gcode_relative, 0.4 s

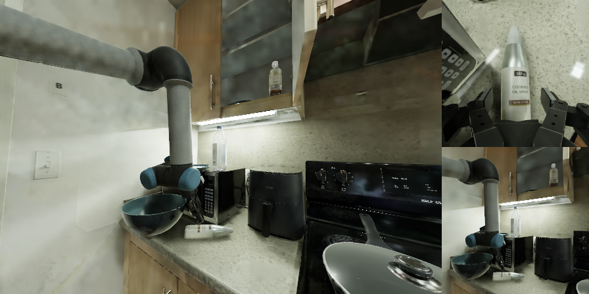R 608 10 93, 22 -39 -89, -86 -50 0, 63. Camera 72 -346 370, 90 44 6, 44 -90 1

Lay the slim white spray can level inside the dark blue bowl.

G91 G1 X11.2 Y-17.4 Z-39.5 A0.0 B0.1 C0.6 S63.2
